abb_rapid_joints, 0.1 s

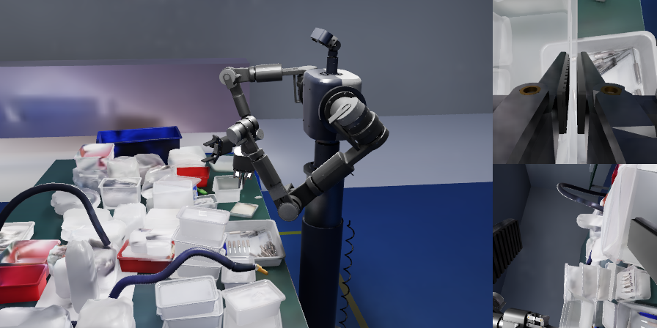R joints -5 79 -83 -106 -60 97 -121, 504 -239 283, 67 74 2, 14 -10 -98, 74. L joints 46 103 -73 -104 142 -127 -133, 364 96 262, 6 -50 -86, -99 10 -12, 5. Camera 523 1775 962, -10 -93 -34, -99 11 0
T_ROB_R: MoveAbsJ [-5.4,78.8,-83.2,-105.6,-60.2,96.6,-120.9], vmax, fine, tool0;
T_ROB_R: g_MoveTo 73.7;
T_ROB_L: MoveAbsJ [46.2,102.6,-73.0,-103.6,141.9,-126.5,-132.9], vmax, fine, tool0;
T_ROB_L: g_MoveTo 4.6;

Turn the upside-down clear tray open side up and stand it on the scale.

T_ROB_R: MoveAbsJ [-4.3,78.1,-83.8,-106.4,-60.0,96.3,-120.9], vmax, fine, tool0;
T_ROB_R: g_MoveTo 74.7;
T_ROB_L: g_MoveTo 0.0;
